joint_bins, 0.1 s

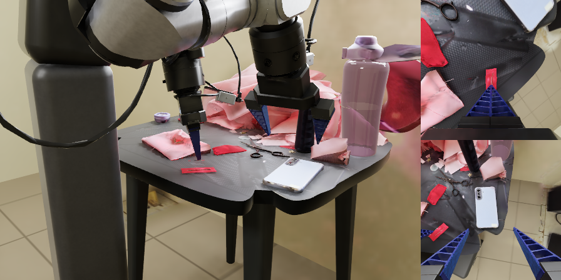R joints 6 -37 5 -128 -36 76 -92, 311 -254 120, 44 21 -87, 42 -91 0, 102. L joints -27 14 -60 -102 20 83 40, 204 -61 36, 12 -25 -96, -38 -90 19, 1. Camera -194 -793 330, 48 82 -29, 86 -51 0

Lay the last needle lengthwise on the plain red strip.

128 128 128 128 128 128 128 255 129 128 127 131 128 125 129 0
